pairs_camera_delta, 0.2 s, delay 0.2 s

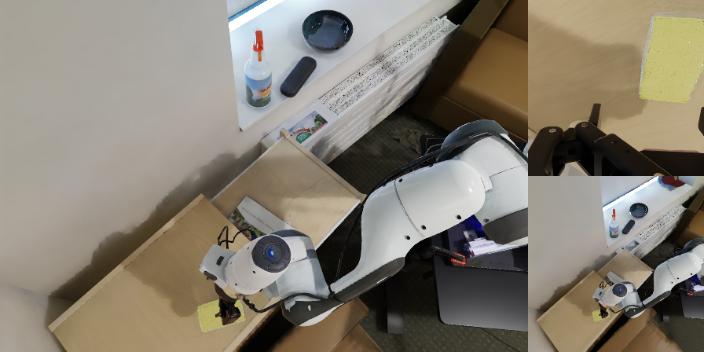R -126 305 910, -41 49 77, 29 87 -40, 90. Camera 1050, 1 -43 -90

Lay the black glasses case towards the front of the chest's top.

position x=+50 y=-93 z=-45 rotation rx=+0.0 ry=+2.2 rz=-1.7 grip=+1
